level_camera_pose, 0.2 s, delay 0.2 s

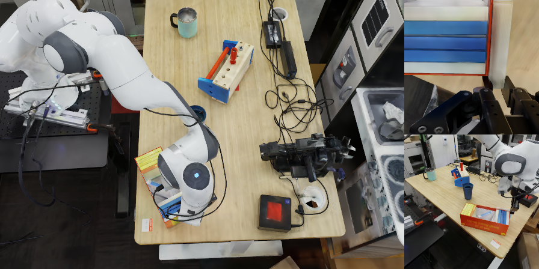R -14 1150 289, -1 100 0, 89 0 46, 20. Camera 1244, 0 89 45, 100 0 0
R497787322499600500589500546020

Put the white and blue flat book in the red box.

R497781322499600500589500546000
